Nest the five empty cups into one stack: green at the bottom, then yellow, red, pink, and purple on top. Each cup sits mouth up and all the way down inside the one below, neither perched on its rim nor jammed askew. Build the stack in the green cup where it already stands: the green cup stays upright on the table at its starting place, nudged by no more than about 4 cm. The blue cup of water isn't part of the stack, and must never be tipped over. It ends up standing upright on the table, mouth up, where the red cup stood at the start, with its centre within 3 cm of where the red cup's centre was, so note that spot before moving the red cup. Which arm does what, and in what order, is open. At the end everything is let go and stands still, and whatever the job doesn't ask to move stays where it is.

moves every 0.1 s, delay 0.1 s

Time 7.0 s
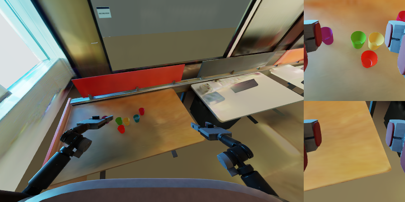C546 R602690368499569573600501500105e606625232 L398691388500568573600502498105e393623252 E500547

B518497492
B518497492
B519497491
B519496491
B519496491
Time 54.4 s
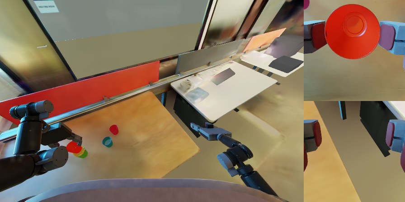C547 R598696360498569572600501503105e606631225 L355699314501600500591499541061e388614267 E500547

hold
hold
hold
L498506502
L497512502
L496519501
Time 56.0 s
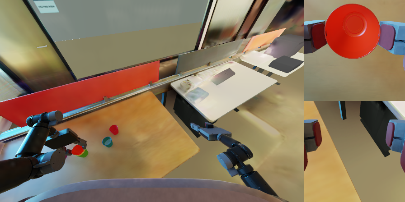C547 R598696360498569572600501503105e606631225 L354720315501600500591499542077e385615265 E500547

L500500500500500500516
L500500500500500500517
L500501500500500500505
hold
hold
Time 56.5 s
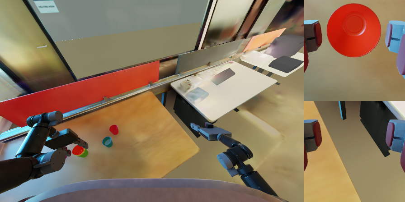C547 R598696360498569572600501503105e606631225 L354720315501600500591499542106e385615265 E500547

hold
L500495500
L500490500
L503480503501501501500
L505471506
L517479516504503502500
L528488527507505503500
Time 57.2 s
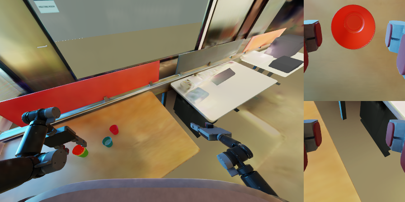C547 R598696360497569572600501503105e606631225 L355710318498600503592501540106e390616264 E500547

L540496532509507503500
L545500539511509504500
L549502540511509503500
L549501540511509503500
L549501540512509503500
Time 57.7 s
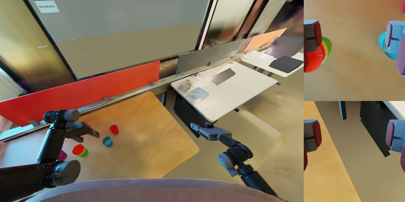C547 R598696360498569572600501503105e606631225 L379709340493597523597500526106e404621260 E500547

L550501541512509502500
L548502539511509501500
L547503539511509501500e505505491
L541507533510507501500e500505493
L533510526508506501500
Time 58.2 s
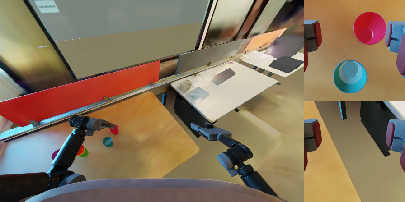C547 R598696360498569572600501502105e606631225 L402709361496590544599499512106e412623256 E500547

L520508515505504501500
L508506505
L503502503e494501501
Le493502500
hold
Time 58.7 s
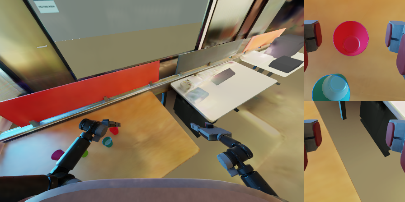C547 R598696360498569572600501503105e606631225 L409712366497587549600500507106e412624255 E500547

hold
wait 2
L499507499
L498513499
L498521499
L497527499
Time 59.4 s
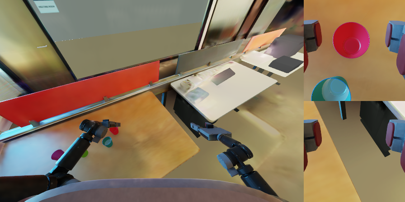C547 R598696360498569572600501503105e606631225 L409715367497587550600499507106e411624255 E500547

L497527498
L499525499
L500519500
L499514499e493500502
L499507500e494501500
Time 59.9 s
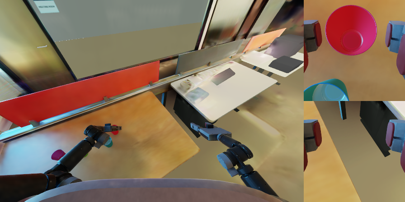C547 R598696360498569572600501503105e606631225 L408729366496587549600500508106e408624256 E500547

L500504499
hold
hold
hold
hold
L500500500500501500460
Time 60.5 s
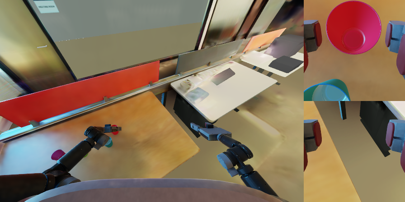C547 R598696360498569572600501503105e606631225 L408730365497587549600500508106e407624257 E500547

L500499501501501500460
L499500500500500500460
L500500499500500500460
L500500500500501500460
L500500500500500500460
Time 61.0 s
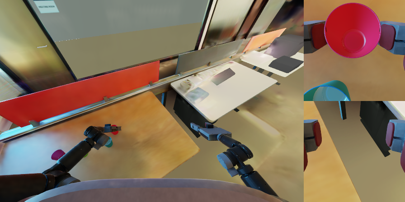C547 R598696360498569572600501503105e606631225 L408730366497587550600500507061e407624257 E500547

L500499501501500500460
L500501499500501500460
hold
hold
hold
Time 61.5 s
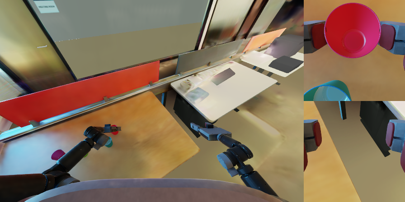C547 R598696360498569572600501503105e606631225 L408730366497587550600500506061e406624256 E500547

L497496499
L494491498
L478474492
L464460485500502500490
L456453476500503499490
L447448470501503500490
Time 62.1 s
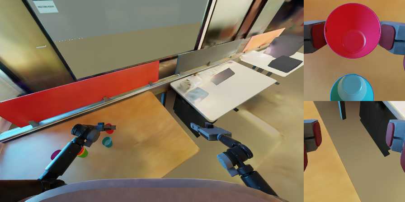C547 R598696360498569572600501503105e606631225 L397716361498587550600500503061e401627249 E500547

L446452467501503501490
L450455463500503500490
L452470460500504500490
L454486458501504500490
L457495452500503500490
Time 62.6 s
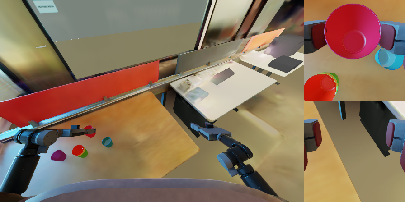C547 R598696360498569573600501503105e606631225 L371695341503586551600499496061e383627235 E500547

L460499449500503501490
L468501454
L475502458499501500490
L485501474
L493500487
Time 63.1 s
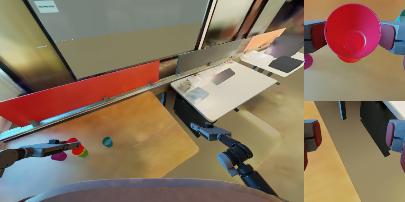C547 R597696360497569573600501503105e606631225 L353695315504587549600500493061e375624215 E500547

L498500495
hold
hold
hold
L500506501
L500511502
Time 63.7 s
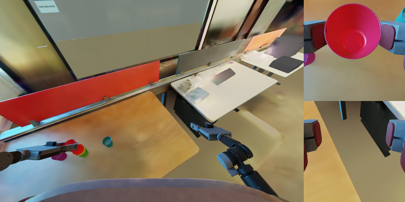C547 R598696360497569573600501503105e606631225 L353695315504587550600500492061e374623213 E500547

L501519501
L501525501
L501527500
L501527500
L501523499
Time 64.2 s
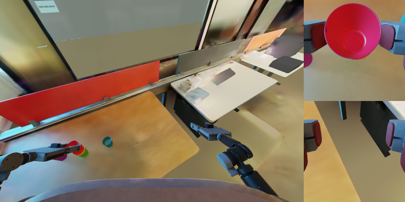C547 R598696360497569573600501503105e606631225 L352706316504586550600500492061e377624212 E500547

L500519499
L500514500
L501510500
L501505500500501500540
L500503500500501500540
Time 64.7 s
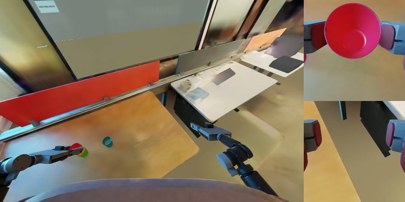C547 R598696360497569573600501503105e606631225 L352714316504587550600500491061e379625212 E500547

L500502500500500500540
L500500500500500500516
L500500500500500500517
L500500500500500500505
hold
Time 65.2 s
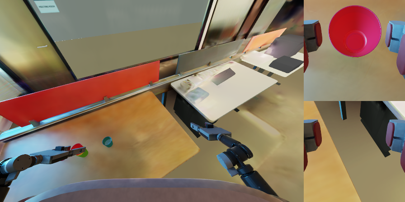C547 R598696360497569573600501503105e606631225 L352715315504587550600500491106e379625212 E500547

hold
L501496500
L501491500
L499478500
L499468500
L489474500498495500500
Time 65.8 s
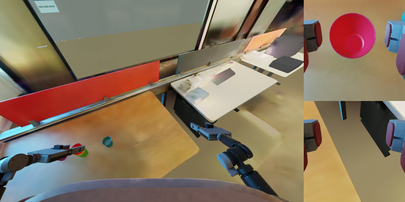C547 R598696360497569573600501503105e606631225 L353708316505586550600499491106e377624213 E500547

L479483498496490500500
L463491496494483500500
L449498494492477500500
L444505494490474499500
L441511494490473498500
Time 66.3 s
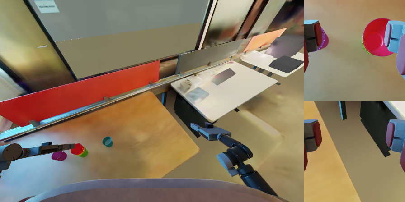C547 R598696360497569573600501503105e606631225 L335703312492592538597499522106e372623222 E500547

L450516496492477497500
L458520496493480497500
L473514497496488498500
L488506500499495499500
L495503500
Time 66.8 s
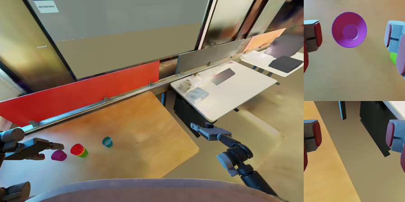C547 R598696360498569573600501503105e606631225 L313711308486597522584500555106e365618239 E500547

hold
hold
hold
L499506501500499500500
L497513501500497500500
L496521501500497500500
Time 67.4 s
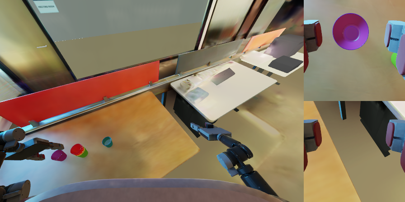C547 R598696360498569573600501503105e606631225 L312714309486597521582500557106e364617240 E500547

L496527501500497500500
L498527500
L500524500
L501519499
L501513499
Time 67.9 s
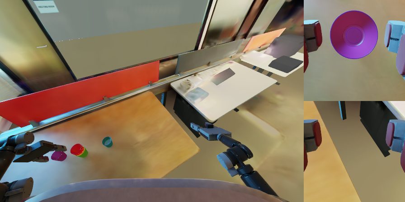C547 R598696360498569573600501503105e606631225 L310726309485597521580500560106e365617242 E500547

L500507500
L500504499
hold
hold
hold
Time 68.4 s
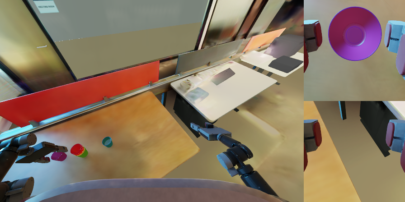C547 R598696360498569573600501503105e606631225 L310729309484597521580500560106e365617243 E500547

hold
L500500500500500500460
L500500500500500500460
L500500500500500500460
L500500500500500500460
L500500501500500500460
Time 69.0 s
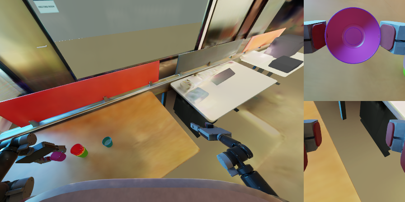C547 R598696360498569573600501503105e606631225 L310729309485597521580500560060e365617243 E500547

L500500500500500500460
L500500500500500500460
hold
L500496500
L500493500
L500478500
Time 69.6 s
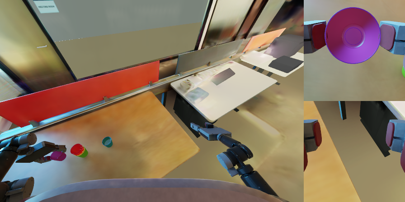C547 R598696360498569573600501503105e606631225 L310728310485597521580500560060e365617243 E500547

L500464500
L501457500
L503452501
L516450505
L528450508501501500490
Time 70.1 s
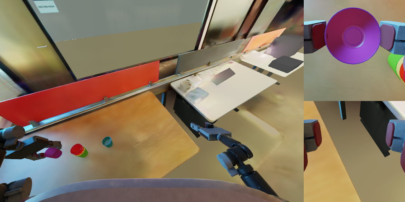C547 R598696360497569573600501503105e606631225 L313707309485597520580500560060e365617242 E500547

L542459510501502500490
L552466512501502501490
L557481512500503500490
L557494511
L550499510500502499490
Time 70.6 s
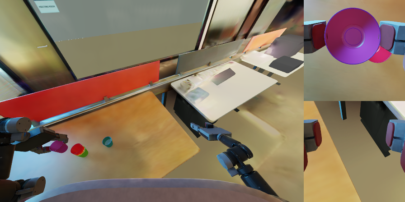C547 R598696360498569573600501503105e606631225 L341690314485597520582501557060e374621246 E500547

L539500507501502500490
L524500505
L512501502
L504500501
hold
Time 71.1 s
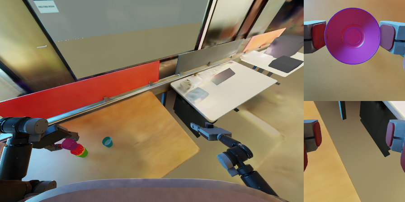C547 R598696360498569573600501503105e606631225 L352689317485596522583500556060e382624247 E500547

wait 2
L500506500
L500512501
L500520500
L500525499
L500527498
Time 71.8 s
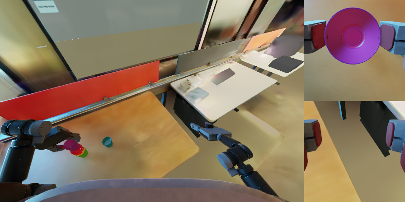C547 R598696360498569573600501503105e606631225 L352695318485596522583500556060e382625245 E500547

L500527498
L500523499
L500520498
L500514498
L500510499
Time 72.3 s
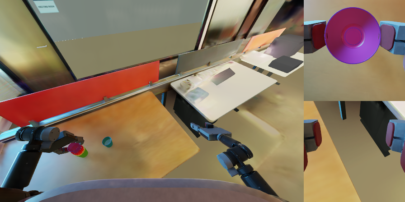C547 R598696360498569573600501503105e606631225 L352708318485596522583500555060e384627240 E500547

L500506500499501500540
L500503500499500500540
L500501500500500500540
L501500500500500500517
L500500500500500500518
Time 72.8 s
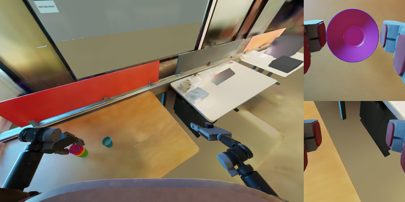C547 R598696360498569573600501503105e606631225 L352710317485597521583501556096e384627240 E500547

L500500500500500500505
hold
hold
L500497500
L500493500
L502483501
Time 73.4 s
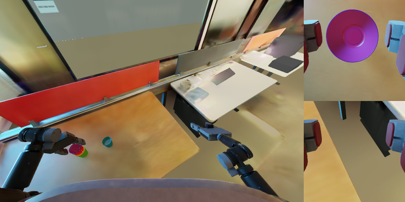C547 R598696360498569573600501503105e606631225 L352710317485597521583500556106e384627240 E500547

L504475502500501499500
L515480508500504499500
L525487512499506499500
L537493516497508498500
L548498521496510497500
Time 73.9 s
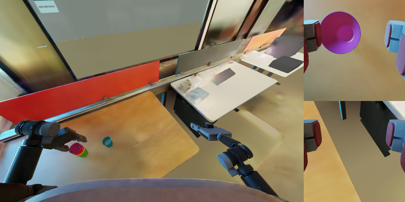C547 R598696360497569572600501503105e606631225 L360701320488597520587500550106e385625247 E500547

L552501522495511498500
L553502523495511498500
L553510523496511498500
L552517522496511498500
L543520516496509499500
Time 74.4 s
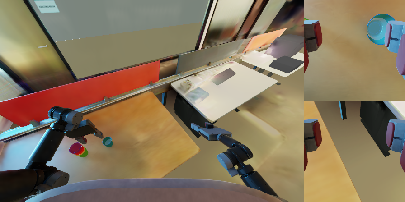C547 R598696360498569572600501502105e606631225 L388704332496599512595500531106e393621261 E500547

L533520514496507500500
L520514508498505500500
L509505505
L503503501
hold
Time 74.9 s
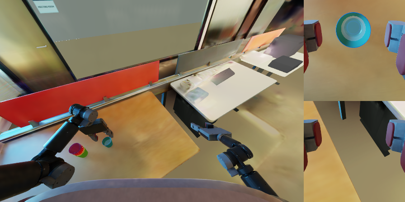C547 R598696360498569572600501502105e606631225 L401711337498600509598500522106e397617268 E500547

hold
hold
L500506499
L501514498
L501523497
L501529497
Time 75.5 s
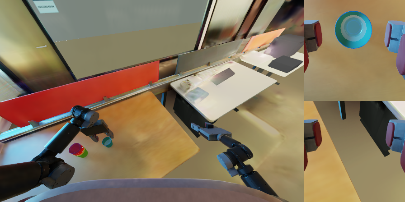C547 R598696360498569572600501502105e606631225 L401717337498600509598500522106e398617268 E500547

L500528497
L499527498
L500520499
L500513500
L500508500
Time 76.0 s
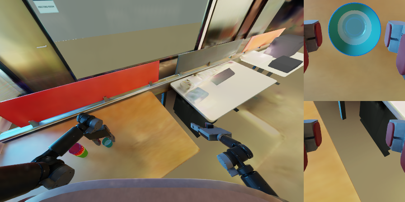C547 R598696360498569572600501502105e606631225 L401729336498600509597500522106e398618267 E500547

L500504499
hold
hold
hold
hold
L499500500499500500460
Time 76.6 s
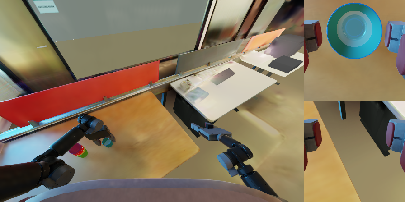C547 R598696360498569572600501502105e606631225 L401730336498600509598500522106e398617268 E500547

L500500500499500500460
L500500501500500500460
L500501500500500499460
L499500500499500500460
L499500500499500500460
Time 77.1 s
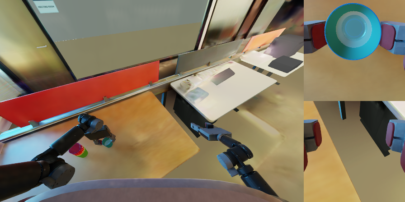C547 R598696360498569572600501502105e606631225 L401731336498600508598500522061e398617269 E500547

L500500501500500500460
hold
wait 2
L499498499
L499496498
L495490493
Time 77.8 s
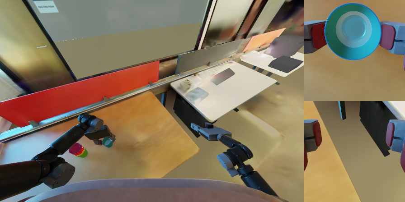C547 R598696360498569572600501502105e606631225 L402730336498600508598500522061e398617268 E500547

L492484487
L487481479
L482479473
L478486467
L476491463
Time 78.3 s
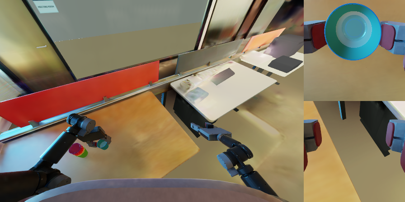C547 R598696360498569572600501502105e606631225 L396720326499600508598499521061e395623258 E500547

L475497461
L475500461
L476501460
L475501461
L477501464
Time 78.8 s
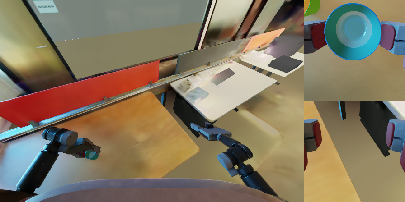C547 R598696360498569572600501503105e606631225 L382718306498600509598500522061e389629239 E500547

L480501468
L485501476
L489501483
L494501491
L497501496
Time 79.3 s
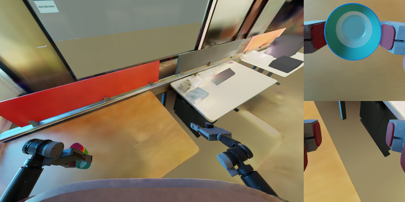C547 R598696360497569572600501503105e606631225 L374719292498600507598500522061e386629227 E500547

hold
hold
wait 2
L500502500
L501505500
L501509500
